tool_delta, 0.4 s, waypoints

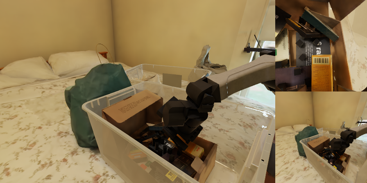R 183 416 429, -12 86 49, 72 -27 64, 64. Camera 449, 0 42 91, 100 0 0

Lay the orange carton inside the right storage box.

R492506511499499499490
